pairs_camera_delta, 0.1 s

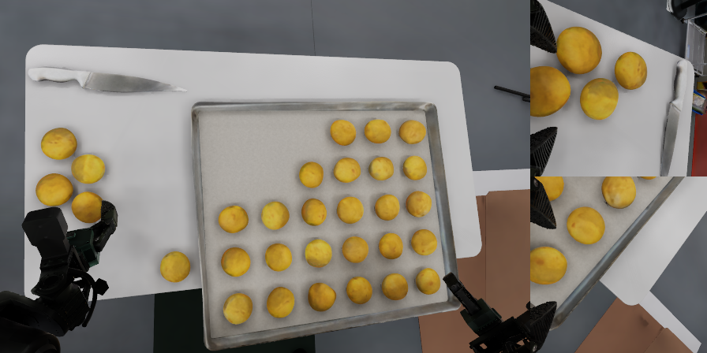R 476 268 838, 14 -25 96, 70 71 8, 83. L -391 59 728, -31 -54 79, 95 -19 24, 83. Camera 857, 23 -11 -97

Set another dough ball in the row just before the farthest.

R: position x=+0 y=+0 z=+0 grip=-1 | L: position x=-4 y=+3 z=+21 rotation rx=-0.1 ry=+0.2 rz=-0.1 grip=-1
